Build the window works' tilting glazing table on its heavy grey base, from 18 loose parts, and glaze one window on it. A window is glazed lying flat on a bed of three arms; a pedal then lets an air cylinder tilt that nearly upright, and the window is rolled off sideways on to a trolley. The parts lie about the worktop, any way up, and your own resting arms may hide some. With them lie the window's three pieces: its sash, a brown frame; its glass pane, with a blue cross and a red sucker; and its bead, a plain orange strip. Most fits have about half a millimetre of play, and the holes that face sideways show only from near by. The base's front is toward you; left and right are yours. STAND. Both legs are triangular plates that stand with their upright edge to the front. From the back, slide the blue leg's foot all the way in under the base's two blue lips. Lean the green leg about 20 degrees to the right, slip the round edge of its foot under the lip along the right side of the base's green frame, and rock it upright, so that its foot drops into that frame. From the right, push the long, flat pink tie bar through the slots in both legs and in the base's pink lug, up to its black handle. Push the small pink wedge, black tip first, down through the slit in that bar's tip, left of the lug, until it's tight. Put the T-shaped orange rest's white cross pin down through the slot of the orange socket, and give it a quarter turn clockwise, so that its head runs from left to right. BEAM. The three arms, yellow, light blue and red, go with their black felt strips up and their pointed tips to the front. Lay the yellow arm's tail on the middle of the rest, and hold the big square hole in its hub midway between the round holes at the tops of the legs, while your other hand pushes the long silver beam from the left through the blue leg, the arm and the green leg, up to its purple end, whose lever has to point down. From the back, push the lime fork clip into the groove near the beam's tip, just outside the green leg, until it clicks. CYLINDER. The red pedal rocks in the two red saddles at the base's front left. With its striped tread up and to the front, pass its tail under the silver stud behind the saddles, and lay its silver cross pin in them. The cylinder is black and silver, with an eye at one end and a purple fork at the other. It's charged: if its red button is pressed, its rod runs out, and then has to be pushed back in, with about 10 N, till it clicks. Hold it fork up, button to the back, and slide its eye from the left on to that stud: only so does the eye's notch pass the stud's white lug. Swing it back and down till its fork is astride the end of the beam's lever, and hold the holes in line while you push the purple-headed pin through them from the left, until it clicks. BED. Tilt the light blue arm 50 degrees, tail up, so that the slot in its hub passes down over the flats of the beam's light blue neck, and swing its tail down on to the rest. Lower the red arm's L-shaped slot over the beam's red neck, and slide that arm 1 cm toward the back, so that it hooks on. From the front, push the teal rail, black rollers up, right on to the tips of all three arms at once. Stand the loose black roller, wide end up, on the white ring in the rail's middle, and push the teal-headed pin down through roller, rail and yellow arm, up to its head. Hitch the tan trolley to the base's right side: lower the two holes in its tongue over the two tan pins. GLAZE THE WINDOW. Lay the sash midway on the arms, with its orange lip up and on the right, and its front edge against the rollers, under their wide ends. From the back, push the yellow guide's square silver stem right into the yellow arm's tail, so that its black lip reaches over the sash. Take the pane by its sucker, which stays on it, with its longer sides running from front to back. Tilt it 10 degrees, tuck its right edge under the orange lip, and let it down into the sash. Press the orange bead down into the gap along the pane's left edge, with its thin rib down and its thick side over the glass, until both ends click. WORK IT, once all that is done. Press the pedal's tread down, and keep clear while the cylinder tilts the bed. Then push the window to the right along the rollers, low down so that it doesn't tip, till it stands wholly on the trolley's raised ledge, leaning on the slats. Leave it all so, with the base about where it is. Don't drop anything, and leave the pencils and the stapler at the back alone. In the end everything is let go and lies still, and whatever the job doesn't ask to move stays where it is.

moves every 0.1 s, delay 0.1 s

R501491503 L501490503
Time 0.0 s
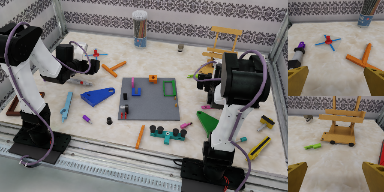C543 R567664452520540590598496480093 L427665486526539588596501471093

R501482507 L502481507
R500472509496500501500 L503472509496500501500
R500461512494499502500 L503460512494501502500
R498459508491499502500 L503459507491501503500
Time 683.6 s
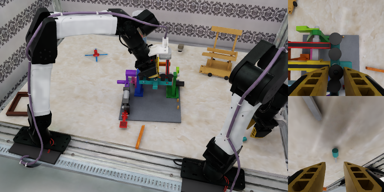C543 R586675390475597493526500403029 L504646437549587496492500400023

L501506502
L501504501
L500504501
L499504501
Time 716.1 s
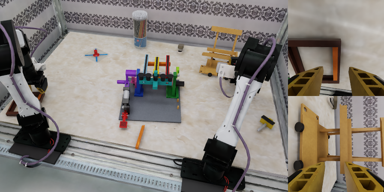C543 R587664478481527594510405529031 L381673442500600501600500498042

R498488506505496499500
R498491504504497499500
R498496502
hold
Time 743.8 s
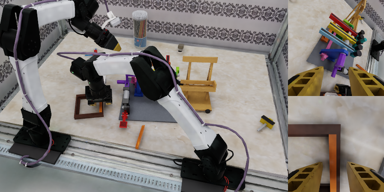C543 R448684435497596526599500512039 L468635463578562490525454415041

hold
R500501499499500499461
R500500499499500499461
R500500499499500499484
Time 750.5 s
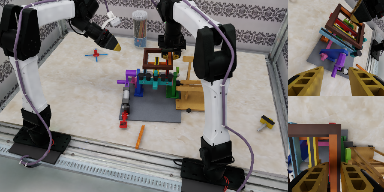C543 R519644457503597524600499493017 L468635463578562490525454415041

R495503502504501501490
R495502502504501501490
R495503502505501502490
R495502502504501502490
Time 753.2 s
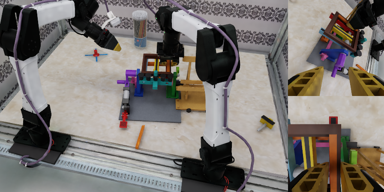C543 R518650456502596528600500493017 L468635463578562490525454415041

R499503491
R500502495
R502502498499501500490
R501502499
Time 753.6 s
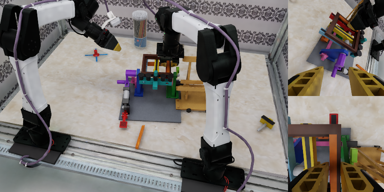C543 R517650455502596528600500493017 L468635463578562490525454415041

R501502498
R501502498
R501502498
R501502498
R501502498
R501502498
R501502499
R501502499
R501502499
R501502499
R501501499
R501502499
R500502496
R499503493497499500490
R499503492497499500490
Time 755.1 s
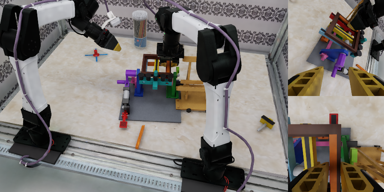C543 R518650455502596528600500492017 L468635463578562490525454415041

R499503492497499500490
R499503492497499500490
R500502496
R500502499499500500490
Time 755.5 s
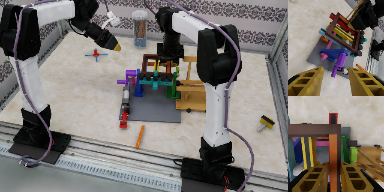C543 R518650455502596528600500492017 L468635463578562490525454415041

R500501500
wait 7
R500501500500500500515
R500501501500500501515
R500501501500500501512
hold
hold
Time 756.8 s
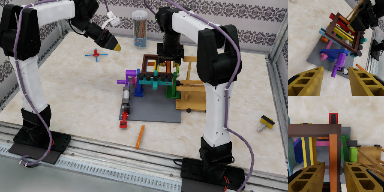C543 R518650455502596528600500492031 L468635463578562490525454415041

hold
R498493497
R498485494
R498477491500499499500
R500469490500500500500
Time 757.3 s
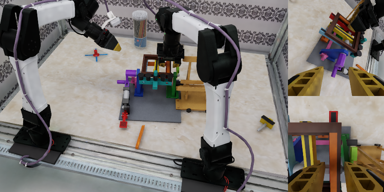C543 R518649454502596526600500492031 L468635463578562490525454415041

R499466494
R498466497502500500500
R501461508506501502500
R505459518508503502500
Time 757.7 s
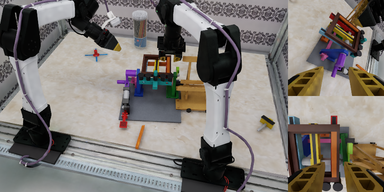C543 R517639454501596529600501492031 L468635463578562490525454415041

R524458523510506502500
R541462524510509502500
R551476516507510500500
R549482510506508499500
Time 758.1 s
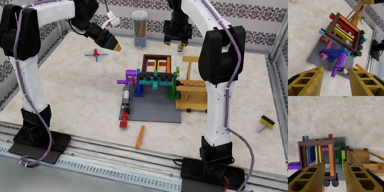C543 R528628461502592538598505482031 L468635463578562490525454415041

R542484505506505499500
R527484503506502499500
R529483501507502499500
R533482500509503499500
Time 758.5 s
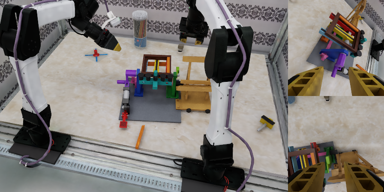C543 R539627462506592538597504475031 L468635463578562490525454415041

R541482500510505499500
R532481503511504499500
R530482503511504498500
R532485502511504498500
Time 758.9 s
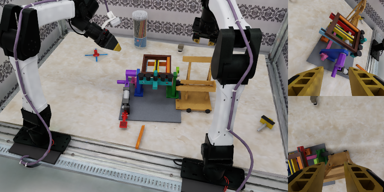C543 R552627460509592539594504467031 L468635463578562490525454415041

R539487499511505497500
R532485501511504497500
R531485500512504497500
R532487499512504496500
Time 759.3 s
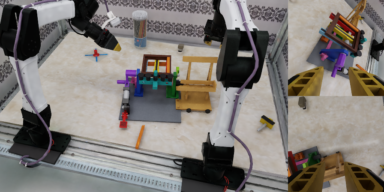C543 R562628457513591540592504460031 L468635463578562490525454415041

R538489495511505496500
R532486499511504496500
R530488498511504496500
R530491494511504495500
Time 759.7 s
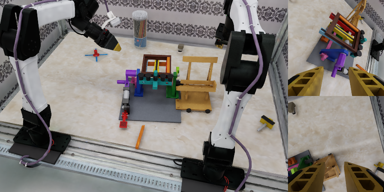C543 R572629454517590540588504453031 L468635463578562490525454415041

R535494489510505495500
R529489495510504495500
R528490495511503494500
R528494492510504494500
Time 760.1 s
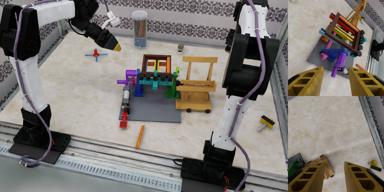C543 R582632448522589540584503447031 L468635463578562490525454415041

R533499486510505494500
R528492493510504494500
R526493493510503493500
R526496491510503493500
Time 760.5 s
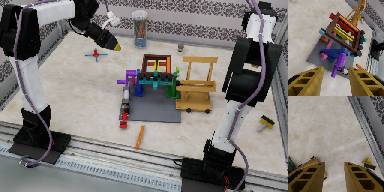C543 R590636441526588539580503440031 L468635463578562490525454415041

R529501483509505493500
R525496489509504493500
R523496491509503492500
R523499490509503492500
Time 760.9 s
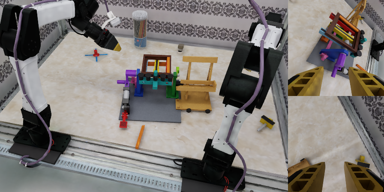C543 R597642433530588538576502435031 L468635463578562490525454415041

R526505482508505492500
R523499489508504492500
R520499490508503491500
R520501489509503491500
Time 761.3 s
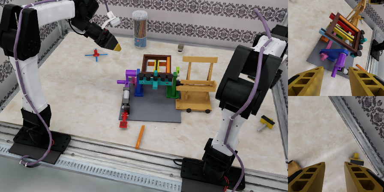C543 R601648425533587536571501430031 L468635463578562490525454415041

R522508481508505491500
R520501488507504491500
R517502491507503491500
R516505490507503491500
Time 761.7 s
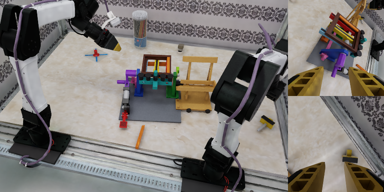C543 R605655417537587533567501425031 L468635463578562490525454415041

R514509485506503492500
R513510485505503493500
R512507491506502492500
R512502496506501492500
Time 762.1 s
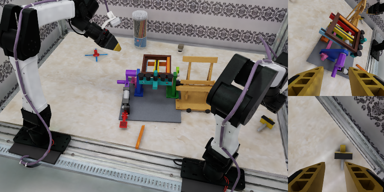C543 R606664408539587529562499421031 L468635463578562490525454415041

R511500498506500492500
R511498501506500491500
R510498501506500492500
R509497502506500492500
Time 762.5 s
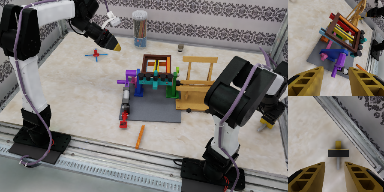C543 R605668405539587529560499420031 L468635463578562490525454415041

R510495504506500492500
R510495505505499492500
R510493505505499493500
R510494505505499493500
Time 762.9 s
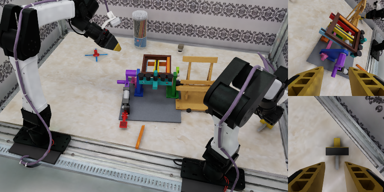C543 R605671404540587529560499420031 L468635463578562490525454415041

R509496505505499493500
R508496505505499494500
R508494506505499494500
R510491507505499493500
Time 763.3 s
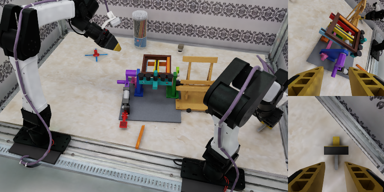C543 R605672403540587529559499419031 L468635463578562490525454415041

R510490507505499494500
R509491506504499494500
R509490506504499494500
R507491506504499495500
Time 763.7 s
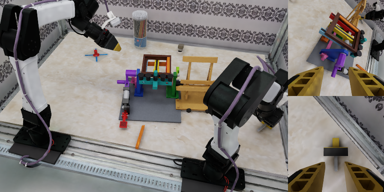C543 R606672404542586530559499419031 L468635463578562490525454415041

R505493504503499496500
R503495502502499497500
R501498501
hold
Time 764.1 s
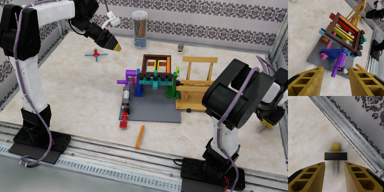C543 R607670405545583533560499420031 L468635463578562490525454415041

hold
hold
hold
R502504501500500501537
R504508502500500501537
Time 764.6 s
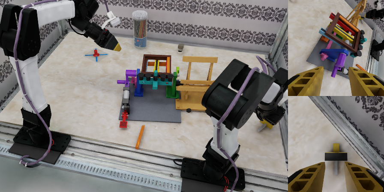C543 R607670405545583533560499420049 L468635463578562490525454415041

R506511504500500501519
R507514505
R507516505
R506515505
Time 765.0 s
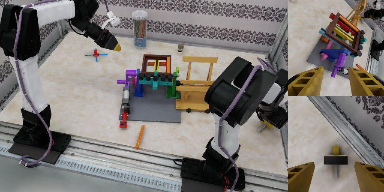C543 R609672406545583533560500420068 L468635463578562490525454415041

R505511504
R504511503
R503512503
R503513502
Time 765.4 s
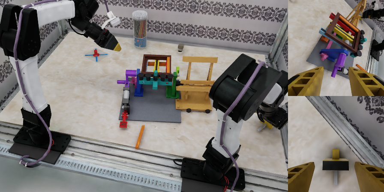C543 R611674408545582534560500420068 L468635463578562490525454415041

R503514502
R503513502
R502511501
R501509500
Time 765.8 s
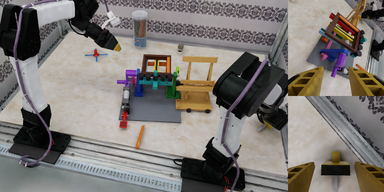C543 R612676408545582534560500420068 L468635463578562490525454415041

R500507500
R500507500
R499508499498501502500
R499508499498501502500
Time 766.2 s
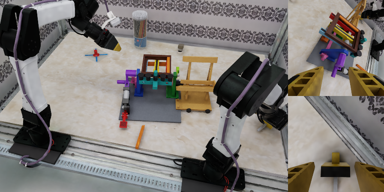C543 R612676408546582534560500420068 L468635463578562490525454415041

R499506499
R500503500
hold
hold
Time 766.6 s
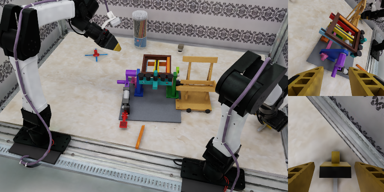C543 R612678408544583533560500420068 L468635463578562490525454415041

hold
hold
hold
R501498501500500500490
R502498501500500500490
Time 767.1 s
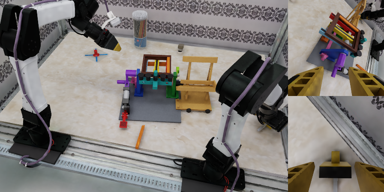C543 R612678408544584533560500420065 L468635463578562490525454415041

R502498501500500500495
R502498501
R501497502
R501497502
R502497502
R501498501
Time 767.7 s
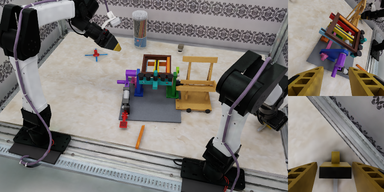C543 R612678408544583533560500420058 L468635463577562490525454415041

R500499500
R499501499
R499501498
R499501499
R498501499
R498501499
R498501499
R499501499
hold
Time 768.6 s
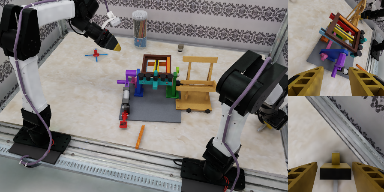C543 R612678408544583533560500420058 L468635463577562490525454415041

hold
hold
R500500500500500500460
R500500500500500500460
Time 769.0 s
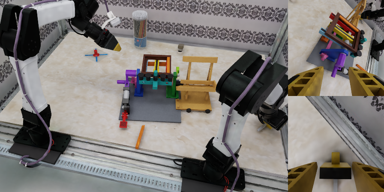C543 R612678408544584533560500420050 L468635463577562490525454415041

R500500500500500500460
R500500500500500500460
R500500500500500500460
hold
